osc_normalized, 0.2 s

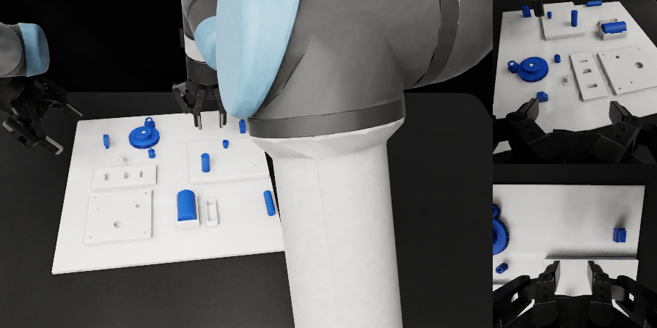R 640 24 75, 1 1 -100, 7 -100 0, 34. L 599 287 85, -13 -69 -71, -98 19 0, 85. Camera -119 4 697, 71 -5 -70, -6 -100 1

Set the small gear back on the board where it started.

[0.185, 0.307, -0.040, 0.000, 0.000, 0.000, 0.19, 0.000, 0.000, 0.000, 0.000, 0.000, 0.000, -0.99]
